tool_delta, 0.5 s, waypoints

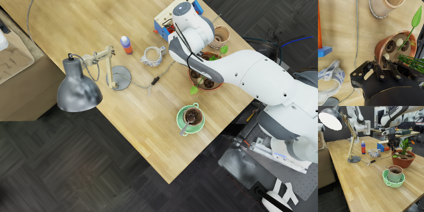R 177 940 339, 28 94 -20, 75 -34 -57, 26. Camera 1051, 0 100 9, 100 0 0

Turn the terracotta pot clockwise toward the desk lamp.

R496500505500499501499
